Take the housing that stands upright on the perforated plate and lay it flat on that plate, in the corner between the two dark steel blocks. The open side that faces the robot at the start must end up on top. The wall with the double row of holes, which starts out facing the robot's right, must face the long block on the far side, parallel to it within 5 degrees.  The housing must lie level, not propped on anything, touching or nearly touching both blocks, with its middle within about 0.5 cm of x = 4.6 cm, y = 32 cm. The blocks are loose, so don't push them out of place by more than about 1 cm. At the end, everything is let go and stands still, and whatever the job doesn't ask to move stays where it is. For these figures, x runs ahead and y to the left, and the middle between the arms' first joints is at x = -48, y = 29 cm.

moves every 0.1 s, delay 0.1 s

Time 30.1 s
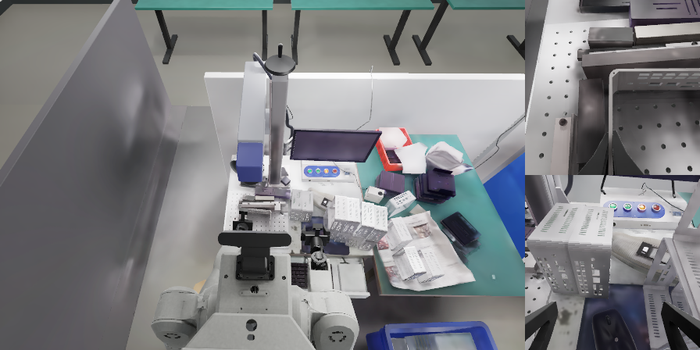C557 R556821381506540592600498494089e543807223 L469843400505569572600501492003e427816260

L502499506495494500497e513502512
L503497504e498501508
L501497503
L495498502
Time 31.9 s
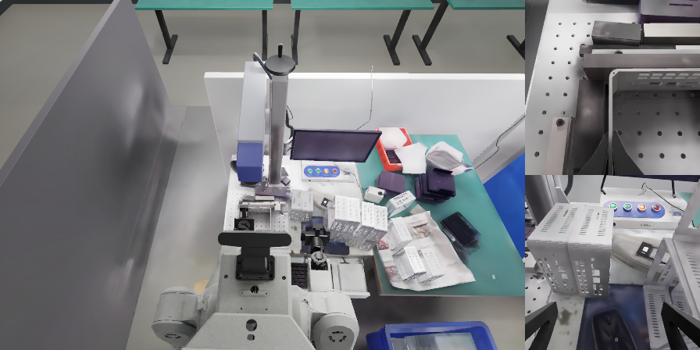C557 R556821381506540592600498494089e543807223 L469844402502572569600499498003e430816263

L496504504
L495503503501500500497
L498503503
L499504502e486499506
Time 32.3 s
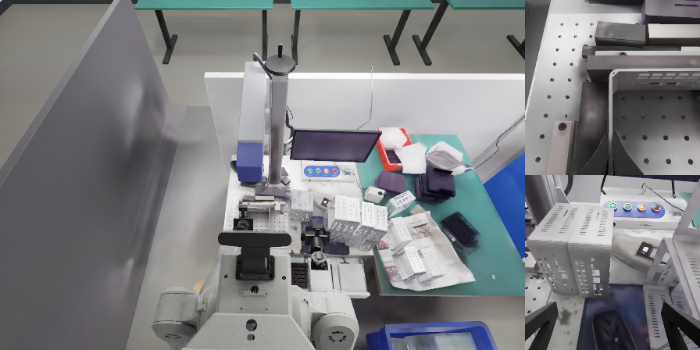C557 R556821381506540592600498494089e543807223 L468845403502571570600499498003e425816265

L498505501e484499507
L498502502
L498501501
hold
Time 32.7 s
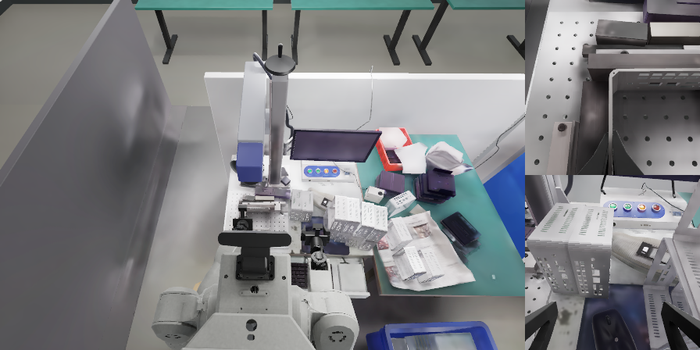C557 R556821381506540592600498494089e543807223 L467846403502571570600499498003e422816266

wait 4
L501501501499500500519
L500501501499500500519
L500500500500500500516
L501501498
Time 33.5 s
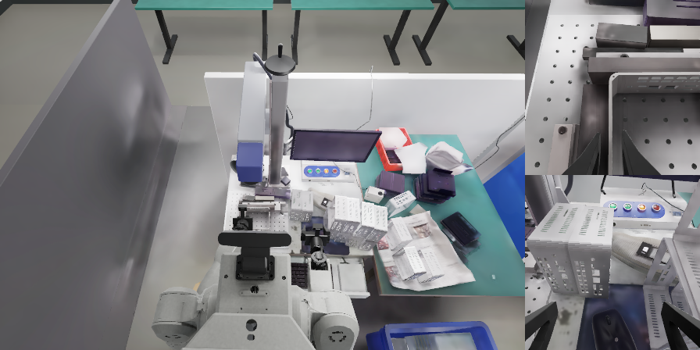C557 R556821381506540592600498494089e543807223 L467845404502571570600499498021e422816267

L500502498
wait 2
L500492498499500500505
L501483496499500500505
L500470494503500500517
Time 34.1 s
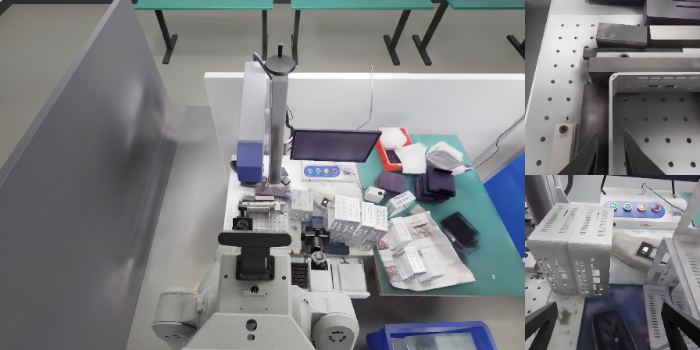C557 R556821381506540592600498494089e543807223 L467843403502572570600500498025e422816266

L499463491507500500515e486498492
L496467487508500500522e479497488
L494474487508501500515
L495487491504501501508
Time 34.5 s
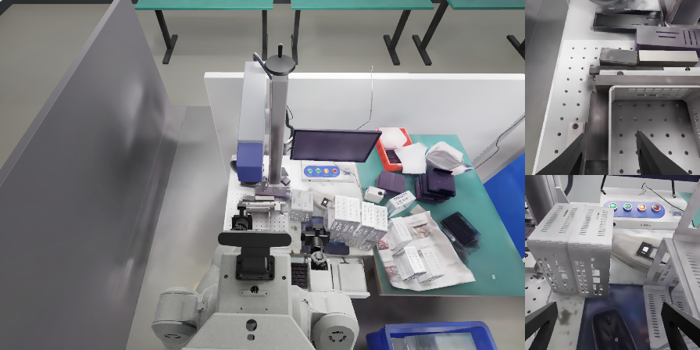C557 R556821381506540592600498494089e543807223 L466829400503564577600498498052e419815264

L498497496
hold
hold
hold
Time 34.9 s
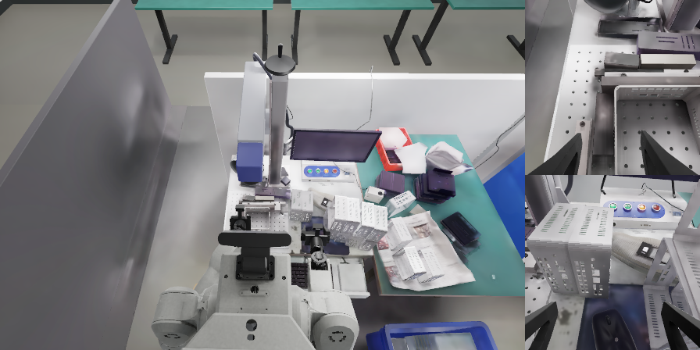C557 R556821381506540592600498494089e543807223 L466828399502563577600499498052e416815262

hold
hold
hold
hold
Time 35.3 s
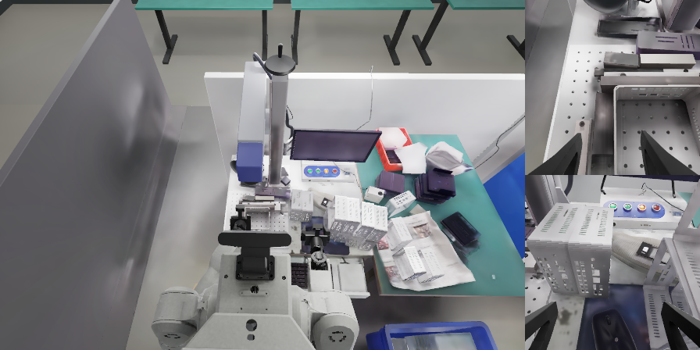C557 R556821381506540592600498494089e543807223 L466828399503563577600499497052e416815262

hold
hold
hold
hold
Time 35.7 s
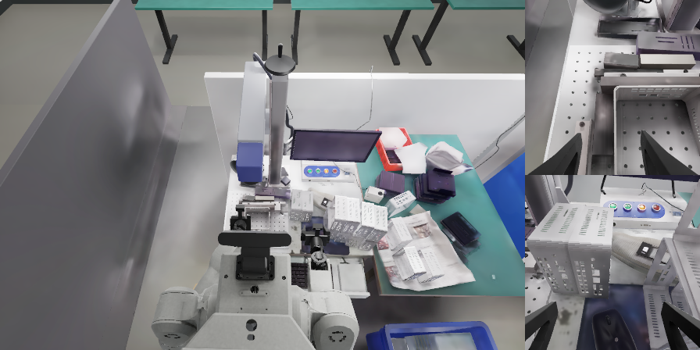C557 R556821381506540592600498494089e543807223 L466828399503563577600499497052e416815262

hold
hold
hold
hold
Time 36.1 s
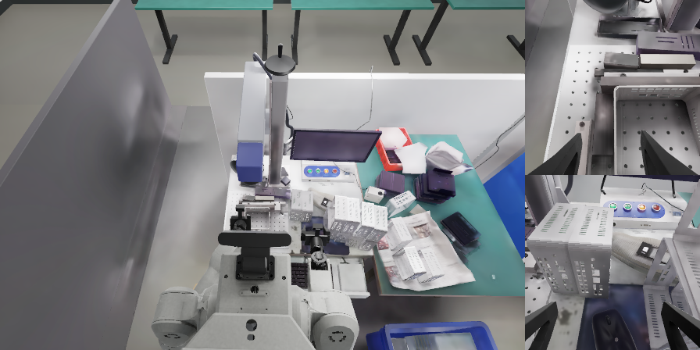C557 R556821381506540592600498494089e543807223 L466828399503563577600499497052e416815262

done
